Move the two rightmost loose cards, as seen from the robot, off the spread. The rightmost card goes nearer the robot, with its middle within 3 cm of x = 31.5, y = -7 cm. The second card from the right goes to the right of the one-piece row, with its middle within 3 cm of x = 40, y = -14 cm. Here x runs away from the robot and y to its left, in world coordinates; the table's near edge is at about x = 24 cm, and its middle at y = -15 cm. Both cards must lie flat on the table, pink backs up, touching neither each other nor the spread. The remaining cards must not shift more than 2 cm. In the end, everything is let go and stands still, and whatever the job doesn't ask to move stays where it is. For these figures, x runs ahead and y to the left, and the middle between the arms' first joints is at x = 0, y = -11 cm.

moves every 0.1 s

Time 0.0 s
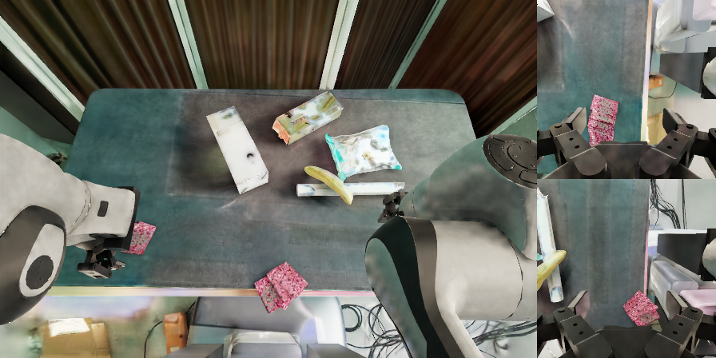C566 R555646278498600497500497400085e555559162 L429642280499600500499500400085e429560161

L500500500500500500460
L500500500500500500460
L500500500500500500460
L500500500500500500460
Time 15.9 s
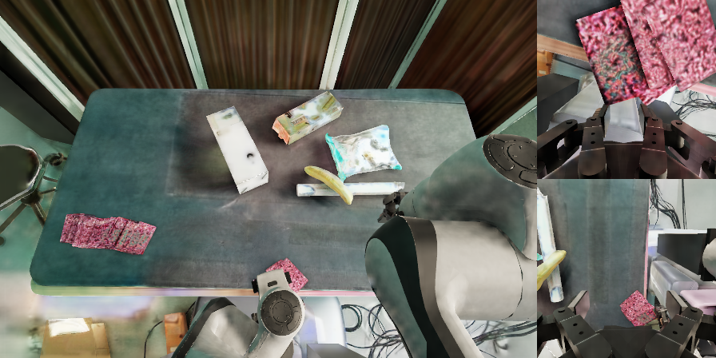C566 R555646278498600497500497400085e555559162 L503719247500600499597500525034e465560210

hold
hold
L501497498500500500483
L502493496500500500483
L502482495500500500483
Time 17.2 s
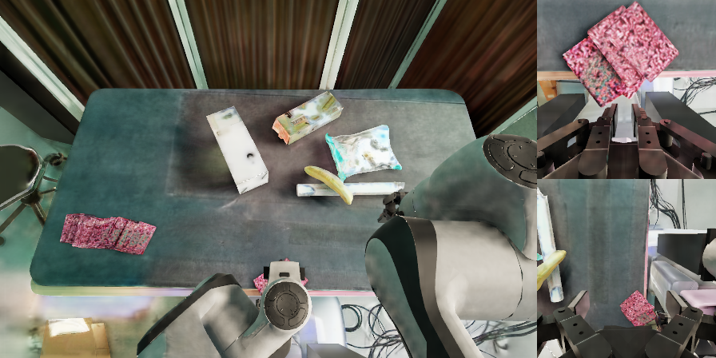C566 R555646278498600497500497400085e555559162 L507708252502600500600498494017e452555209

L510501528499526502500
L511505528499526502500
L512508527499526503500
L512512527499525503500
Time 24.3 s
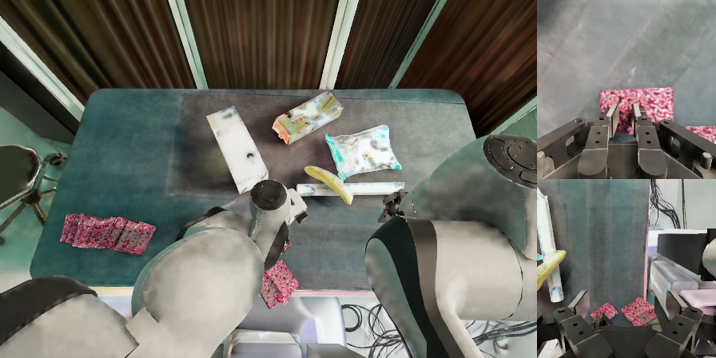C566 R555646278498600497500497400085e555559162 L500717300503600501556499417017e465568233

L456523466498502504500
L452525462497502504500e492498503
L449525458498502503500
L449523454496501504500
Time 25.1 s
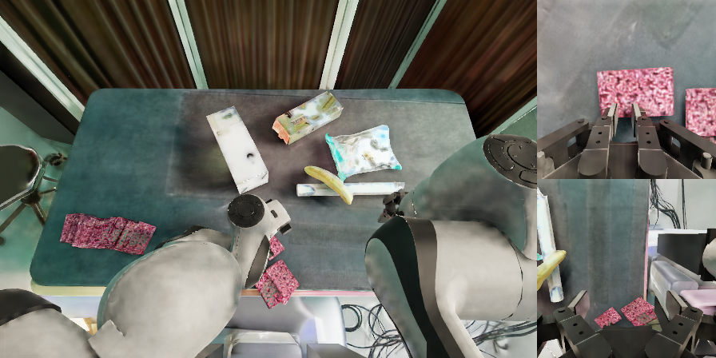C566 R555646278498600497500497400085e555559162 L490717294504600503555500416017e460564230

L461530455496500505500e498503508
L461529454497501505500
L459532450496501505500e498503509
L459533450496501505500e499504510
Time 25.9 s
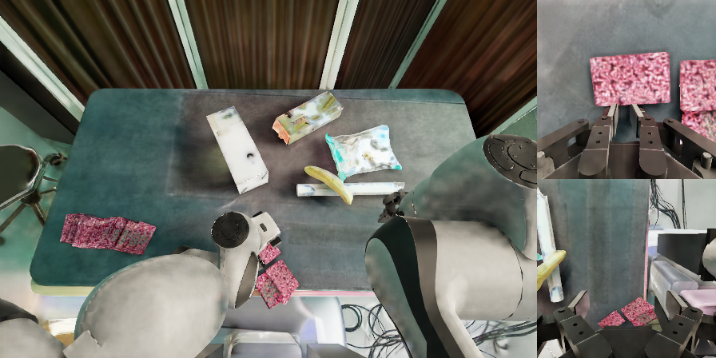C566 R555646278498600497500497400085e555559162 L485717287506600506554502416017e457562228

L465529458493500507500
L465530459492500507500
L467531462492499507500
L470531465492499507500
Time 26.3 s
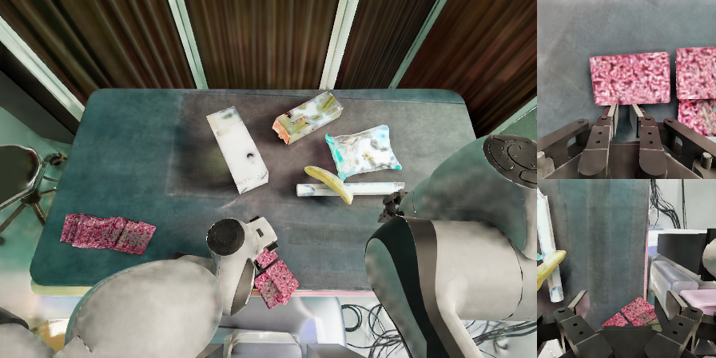C566 R555646278498600497500497400085e555559162 L483717285506600506554502416017e456561228

L471528467492499507500e509510515
L471527467492499507500
L472526468492499506500
L500500500500500500500
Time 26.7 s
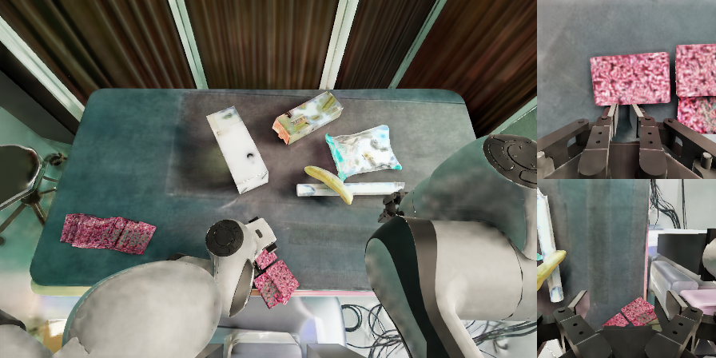C566 R555646278498600497500497400085e555559162 L483717284506600506554502416017e455561227

L500500500
hold
hold
L502501499
L502501499
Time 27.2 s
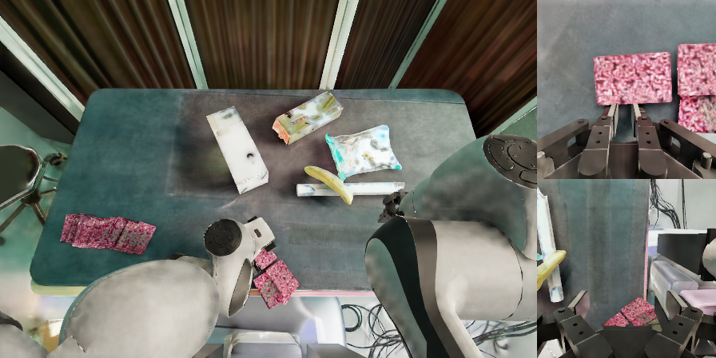C566 R555646278498600497500497400085e555559162 L482717284506600506554502416017e455561228

L502501499
L502501499
L502501499
L502501499
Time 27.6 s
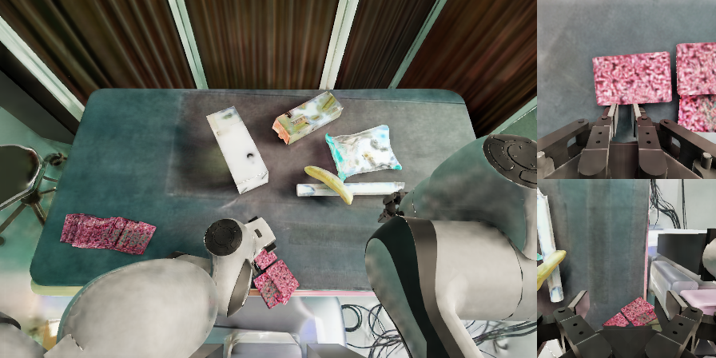C566 R555646278498600497500497400085e555559162 L482717284506600506553502415017e455561228

L502501499
hold
hold
hold
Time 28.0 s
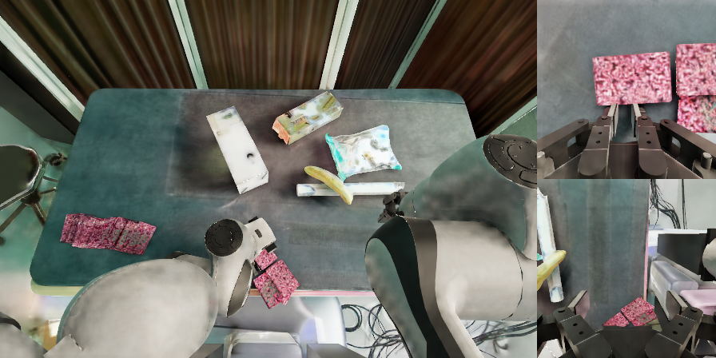C566 R555646278498600497500497400085e555559162 L483717284506600506554502416017e455561228

hold
L501493500
L501485500
L509482505498498501500
L515481508497496502500
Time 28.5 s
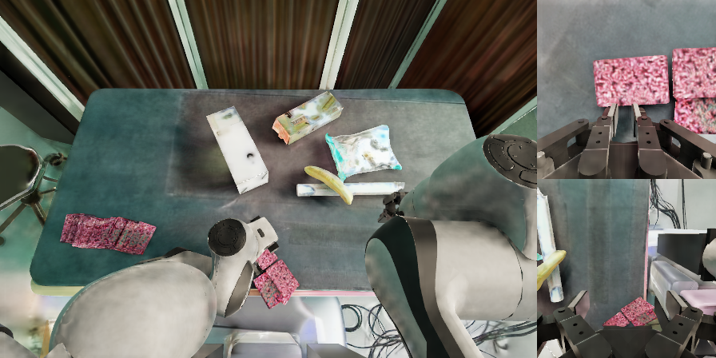C566 R555646278498600497500497400085e555559162 L484715284505600506555502416017e454560226

L517484509496496502500
L518490512497496502500
L515496513497497503500
L512500512497498503500
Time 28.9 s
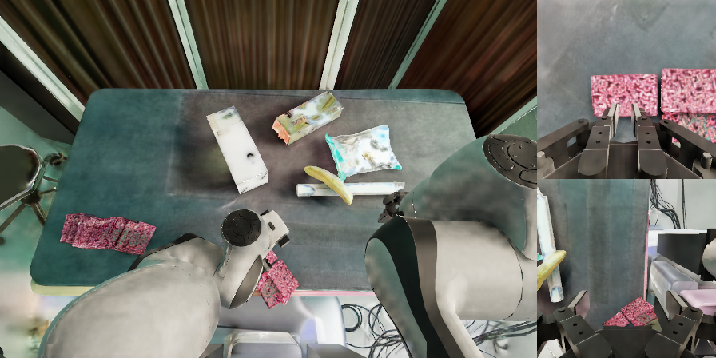C566 R555646278498600497500497400085e555559162 L490711285503600503558501418017e454559224

L509503513497498503500
L508505513498498503500
L507507513498498503500
L507509513498498504500
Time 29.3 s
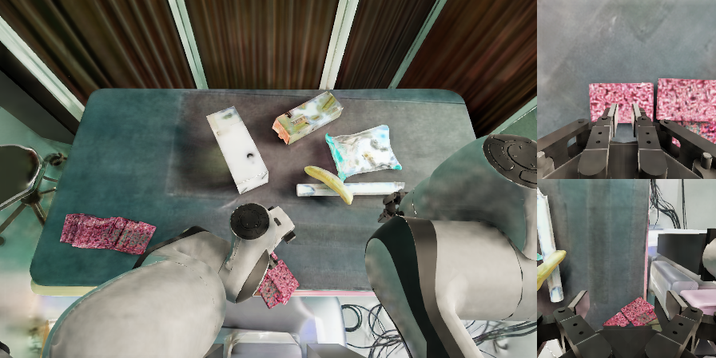C566 R555646278498600497500497400085e555559162 L493710286503600502560500420017e455560224

L507509513498499504500
L505508513498499503500
L503508512
L500507510
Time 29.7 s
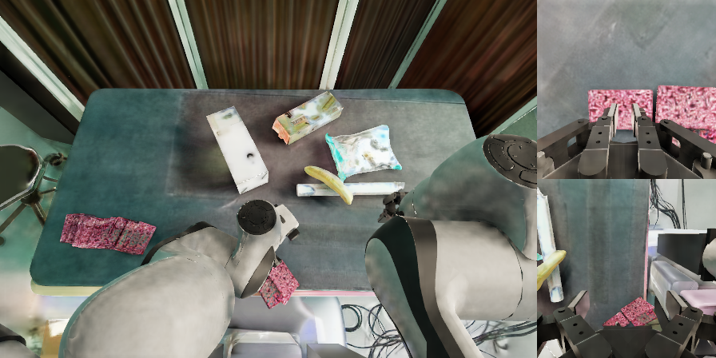C566 R555646278498600497500497400085e555559162 L495711287502600501560499420017e457561225

L499506509
L499505508
L499505508
L500505508
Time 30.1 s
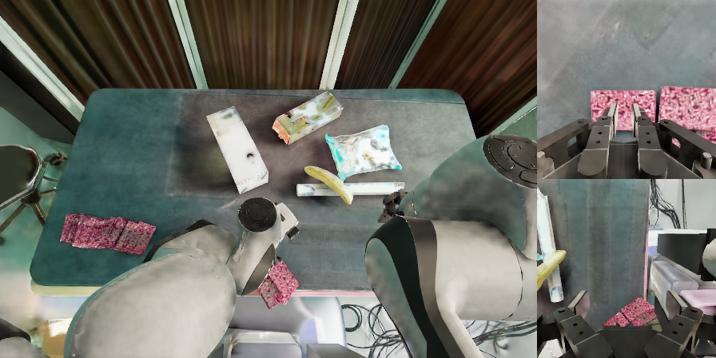C566 R555646278498600497500497400085e555559162 L494712289501600500561500420017e458561226

L501504505
L502503502
L502501500
hold
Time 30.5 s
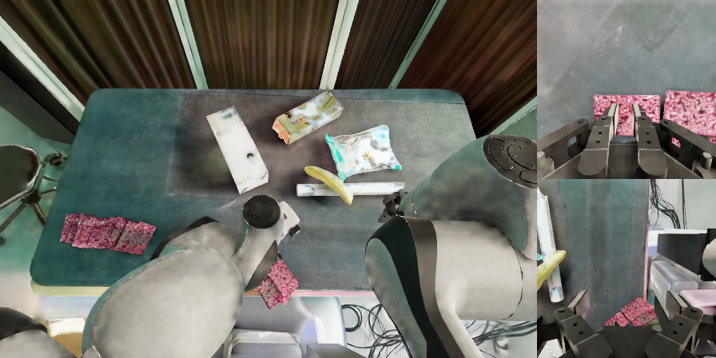C566 R555646278498600497500497400085e555559162 L494713290499600500560500420017e460562226

L500498499
L499498499
L500498499
L500498498
L500498498
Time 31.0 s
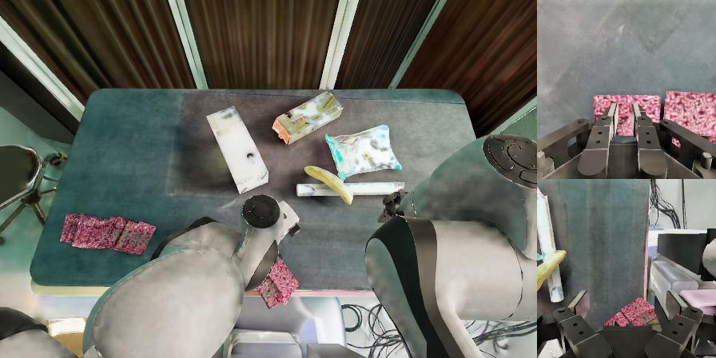C566 R555646278498600497500497400085e555559162 L494713290499600500561500421017e460562227

L500498498
L500498498
L500498498
L500498498
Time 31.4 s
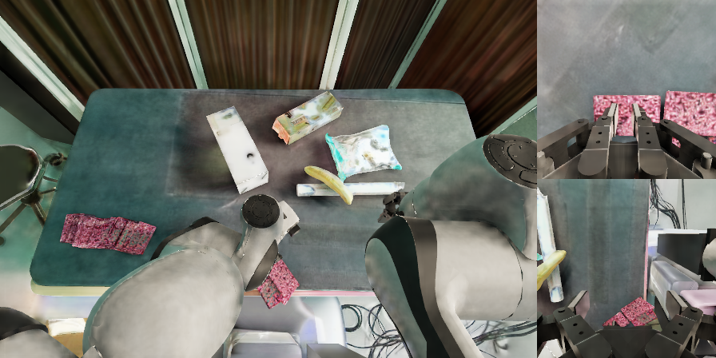C566 R555646278498600497500497400085e555559162 L494713290500600500560500420017e460562226

L500498498
L500498498
L500498498
L500498498
L500498498
L499499498
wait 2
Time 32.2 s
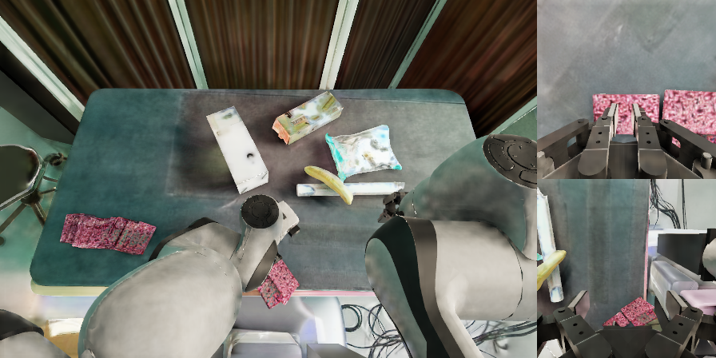C566 R555646278498600497500497400085e555559162 L494713290500600500560500420017e459562226

hold
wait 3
L502503503
L504508504
L503512505
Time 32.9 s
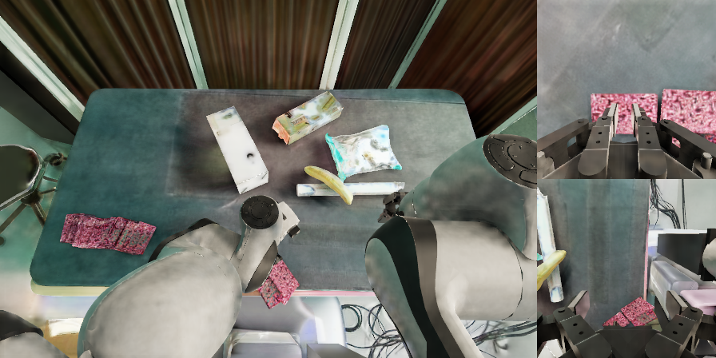C566 R555646278498600497500497400085e555559162 L495713289501600499560499420017e459562226

L502515505
L500517507
L499519508
L498521508
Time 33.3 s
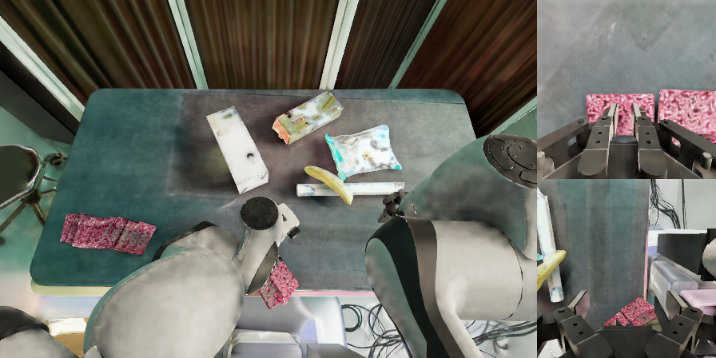C566 R555646278498600497500497400085e555559162 L495714288501600498560498420017e460563227

L498522506
L498522507
L499521507
L491518504
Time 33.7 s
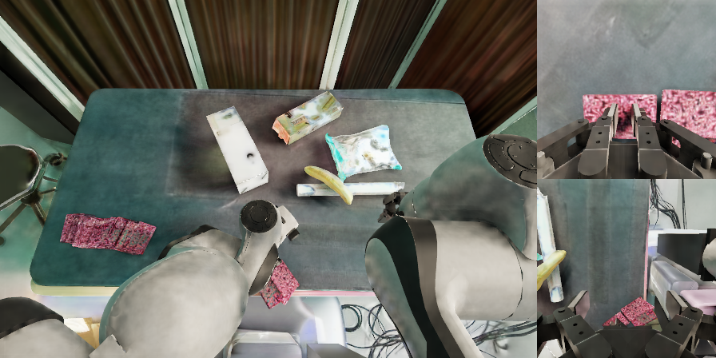C566 R555646278498600497500497400085e555559162 L495717288501600498560498420017e461564228

L483516500
L471515493
L460514486
L461515486
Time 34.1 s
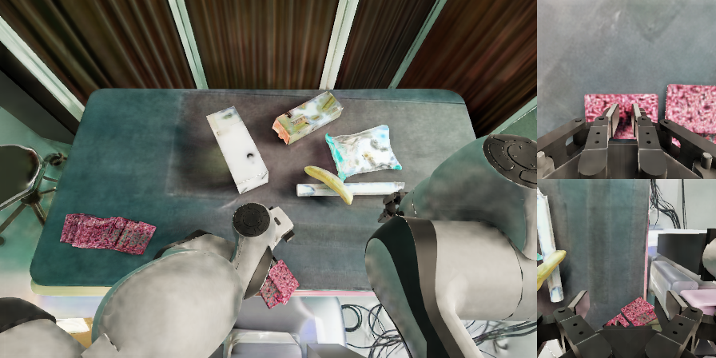C566 R555646278498600497500497400085e555559162 L491717287503600501560499420017e460563228

L460513480499500503500
L463514476499500503500e494498501
L466514479500500503500
L467516477499500503500
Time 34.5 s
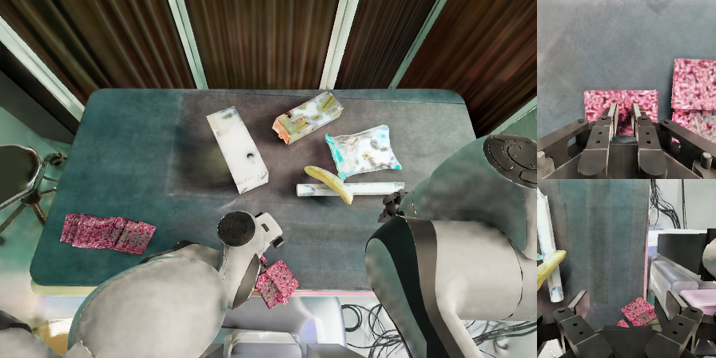C566 R555646278498600497500497400085e555559162 L485717284503600502560500420017e457561227

L471516479498500503500
L474514480498500503500
L475515481497500504500
L478512483498500504500
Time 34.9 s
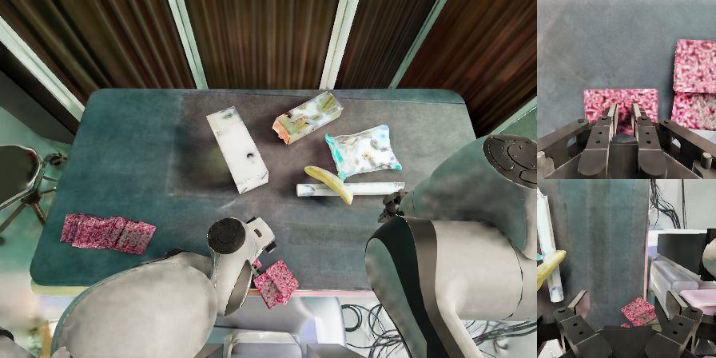C566 R555646278498600497500497400085e555559162 L481717281503600502560500420017e455560226

L479511483498500504500
L478511484498500503500
L478510485498500503500
L478510485498500503500
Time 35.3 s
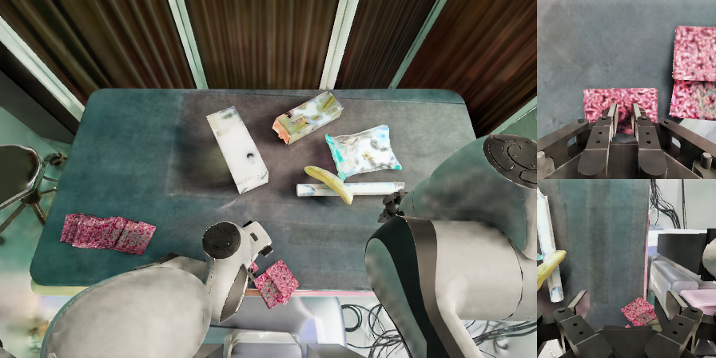C566 R555646278498600497500497400085e555559162 L479717279503600501560500420017e453559225

L481510488498500503500
L484510490498500503500
L487509493499500503500
L488508494499500503500
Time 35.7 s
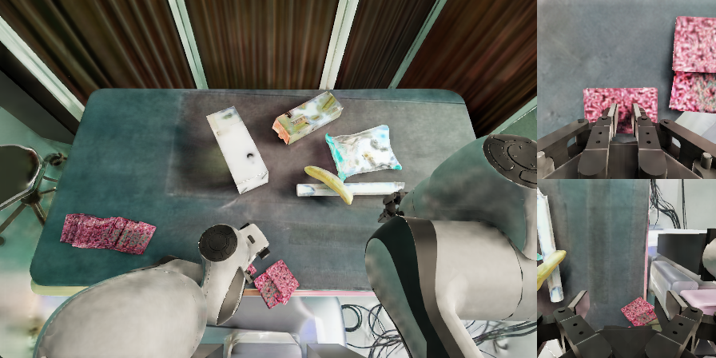C566 R555646278498600497500497400085e555559162 L477717277502600501560499420017e453559225

L500500500500500500500
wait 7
L500504500
L500511500
L500515500
L500518500
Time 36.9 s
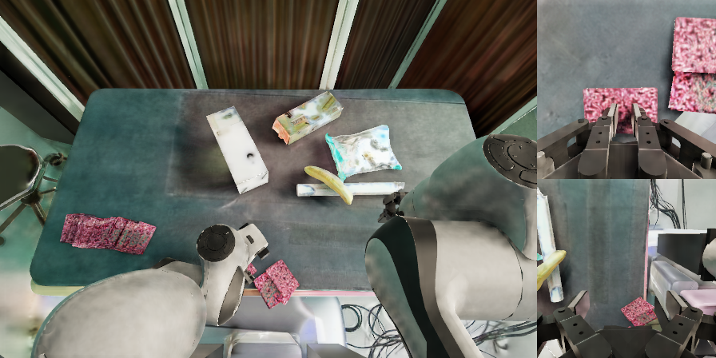C566 R555646278498600497500497400085e555559162 L477717277504600501560499420017e452559225

L499518500
L499517500
L500516500
L501514500
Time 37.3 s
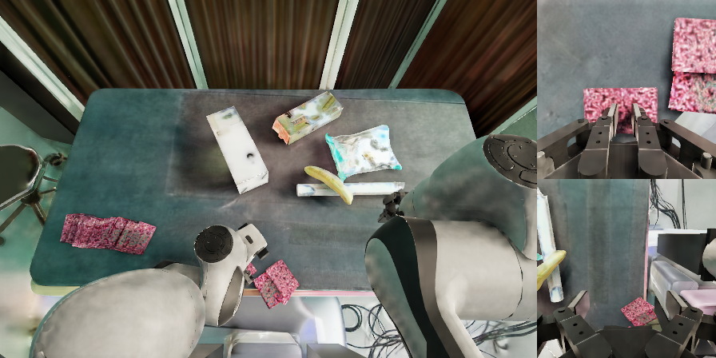C566 R555646278498600497500497400085e555559162 L478717277505600501561498420017e452559225

L504513501
L506512502
L509512504
L511512505
L510514505
L509516507499499503500
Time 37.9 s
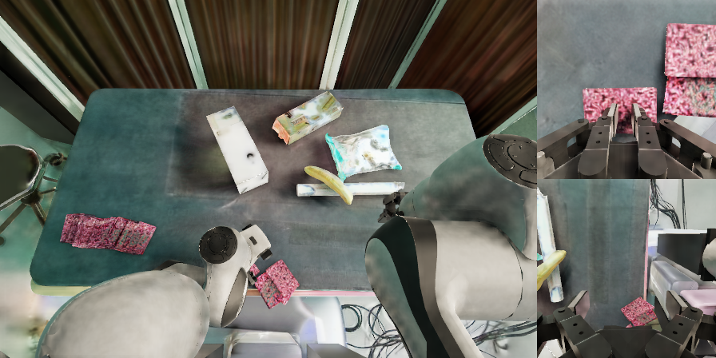C566 R555646278498600497500497400085e555559162 L480717277505600502559499419017e453559225

L509518509499498503500
L507520509499498503500
L506521507499498503500
L505523506499498503500
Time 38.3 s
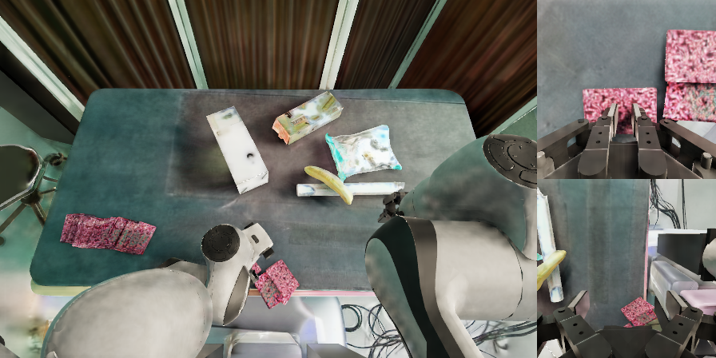C566 R555646278498600497500497400085e555559162 L481717278505600502559499419017e453559225

L504523505499498503500
L504523505499498503500
L504524505499498503500
L503524505499498503500
L500500500500500500500
hold
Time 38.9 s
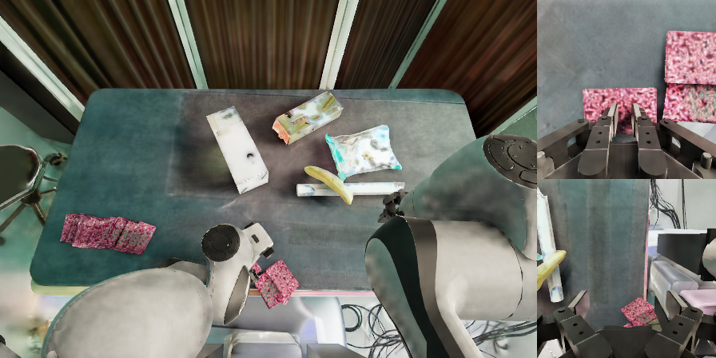C566 R555646278498600497500497400085e555559162 L481717278505600502559498419017e453559225

L500499500
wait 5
L500489500
L499478501
L513474496500500501500
L527474491500500502500
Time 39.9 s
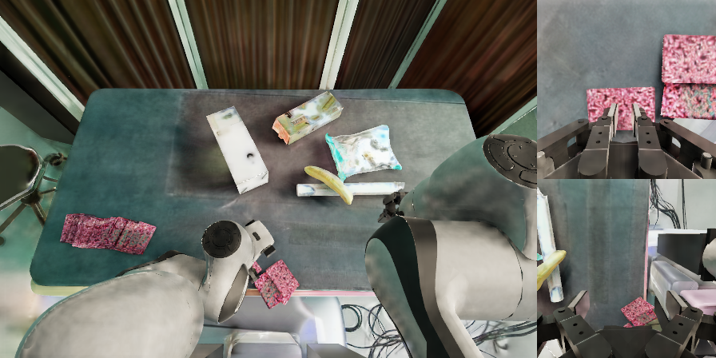C566 R555646278498600497500497400085e555559162 L483712279505600501558499419017e451558222

L528481489
L534490487500501502500
L535498490
L534502493499501503500
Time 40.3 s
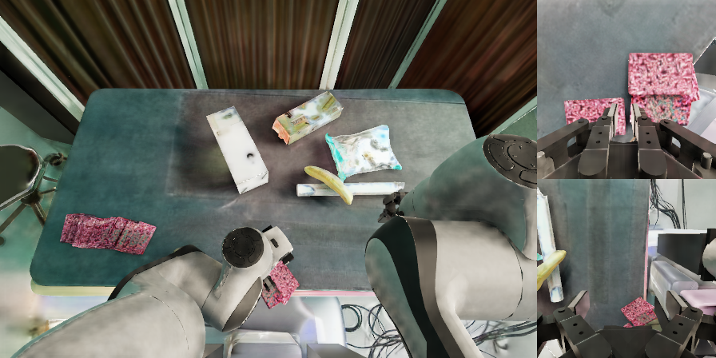C566 R555646278498600497500497400085e555559162 L493708273504600501557498418017e449556217

L527503498500500503500
L525506500500500504500
L522509501500500504500
L521512502500500504500
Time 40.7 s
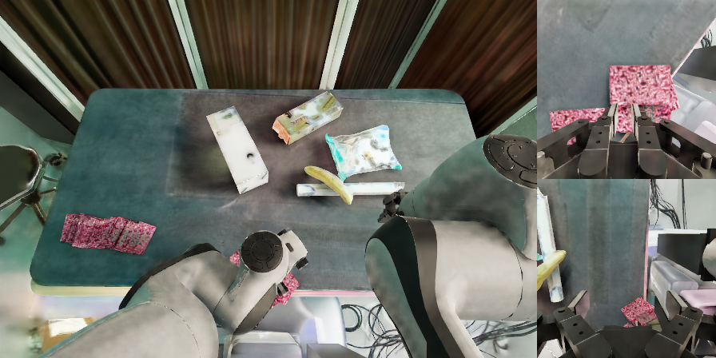C566 R555646278498600497500497400085e555559162 L500706271504600500556498417017e451556216

L520514502500500504500
L517515503500499504500
L515514504501499504500
L514513504501499504500
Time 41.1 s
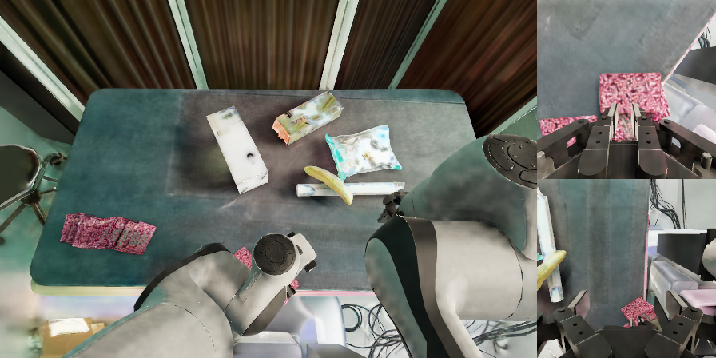C566 R555646278498600497500497400085e555559162 L503708269503600499555498417017e453557217

L514513504501500503500
L514512504501500503500
L512512505500499503500
L510511505500499503500
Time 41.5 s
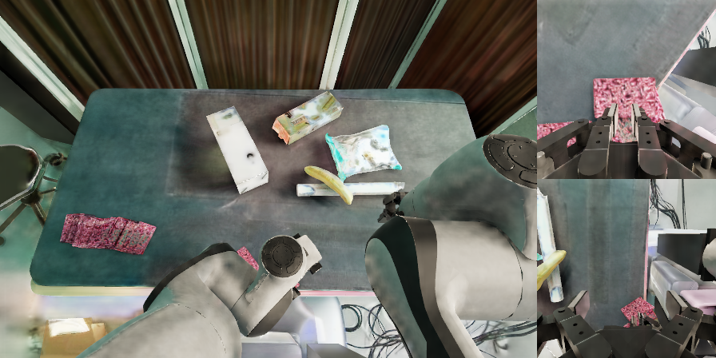C566 R555646278498600497500497400085e555559162 L506708269502600499555498416017e455557217

L507511506501499503500
L506511506501499503500
L505511506501499503500
L505510506
